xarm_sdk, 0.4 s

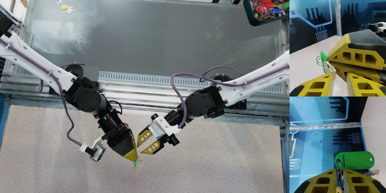R 226 -21 231, 76 65 0, -3 3 -100, 5. L 202 0 220, 68 -73 -4, -73 -68 -8, 15. Camera 168 4 752, -20 -2 -98, -8 100 0
right.set_servo_cartesian([225.8, -20.6, 230.5, -90.2, 2.7, -49.5])
right.set_gripper_position(48)
left.set_servo_cartesian([202.2, -0.4, 220.1, -117.0, -85.0, -110.2])
left.set_gripper_position(133)

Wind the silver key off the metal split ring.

right.set_servo_cartesian([225.3, -25.0, 234.1, -90.4, 2.4, -52.3])
right.set_gripper_position(0)
left.set_servo_cartesian([210.4, 10.4, 223.2, -169.8, -88.7, -52.2])
left.set_gripper_position(142)
